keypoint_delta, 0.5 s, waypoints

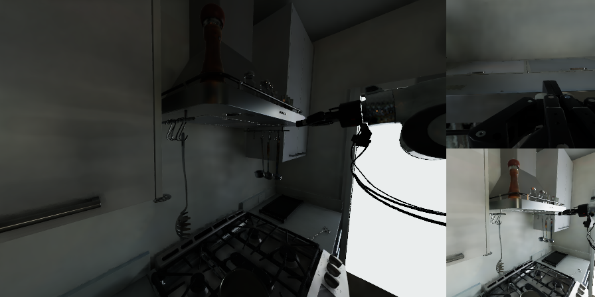R 279 -52 517, -69 15 71, -72 -5 -69, 2. Camera 677, 0 9 100, 100 -2 0

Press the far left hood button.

R480468512491465496498467502
